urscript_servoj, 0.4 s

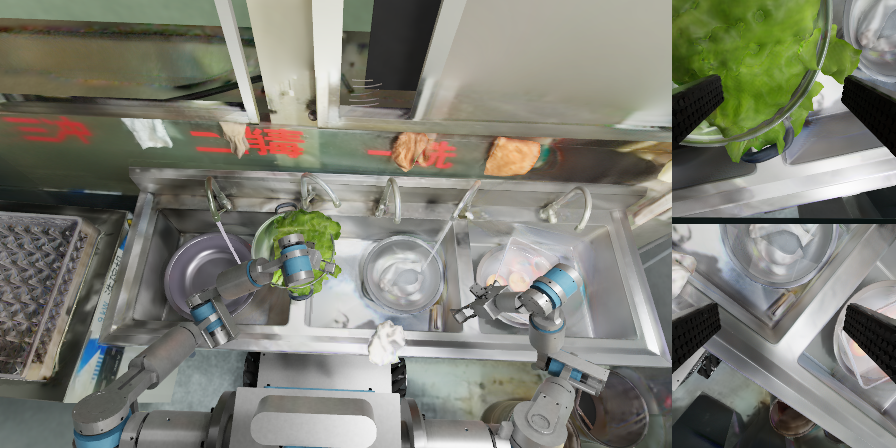R joints 142 -48 -94 -118 71 140 1, 342 -399 182, 23 6 -97, 61 -79 10, 93. L joints -131 -104 150 -93 -26 115 -61, 445 46 125, 16 -9 -98, -21 -98 5, 92. Camera 70 -18 1277, 42 0 -91, 3 -100 2
servoj([2.4805, -0.8412, -1.6491, -2.0511, 1.2312, 2.4428, 0.0102]) # right
rq_move(2) # right
servoj([-2.2864, -1.8236, 2.6176, -1.6296, -0.4538, 2.0054, -1.0637]) # left
rq_move(5) # left

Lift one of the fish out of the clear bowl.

servoj([-2.3116, -1.7760, 2.5772, -1.6786, -0.5631, 1.8949, -0.6718]) # left
rq_move(0) # left
